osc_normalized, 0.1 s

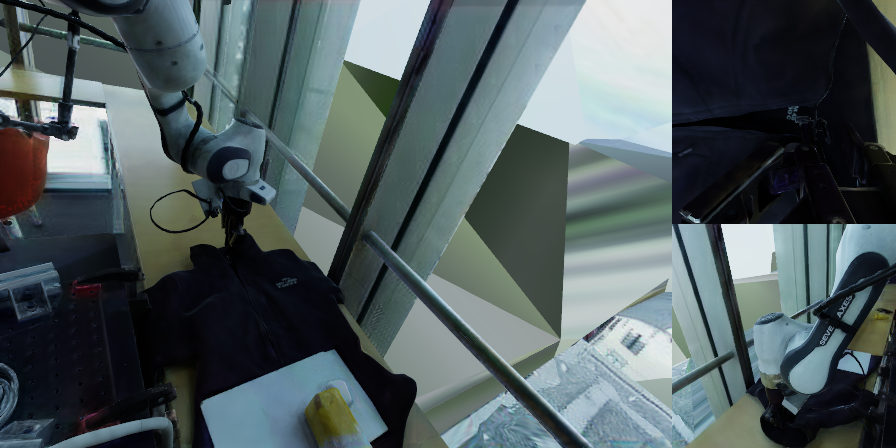R 585 308 55, 0 0 -100, -1 100 0, 26. Camera 297 -409 631, 58 66 -48, 82 -50 29

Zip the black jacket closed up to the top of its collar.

[0.000, -0.001, 0.041, 0.000, 0.000, 0.000, 0.36]
